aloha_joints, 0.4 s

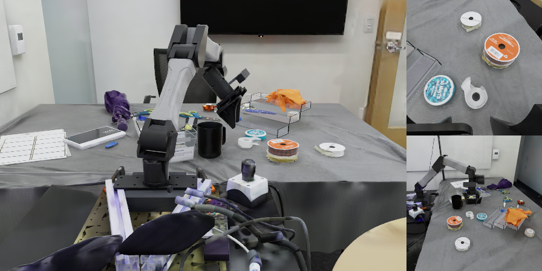R joints -18 139 119 -66 41 87, 437 -223 81, -15 -64 -76, -96 28 -4, 67. Camera -841 -113 465, 95 0 -32, 0 -100 0
[-0.315, 2.435, 2.085, -1.157, 0.709, 1.524, 0.90]

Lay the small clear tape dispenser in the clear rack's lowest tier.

[-0.319, 2.487, 2.132, -1.240, 0.756, 1.613, 0.90]
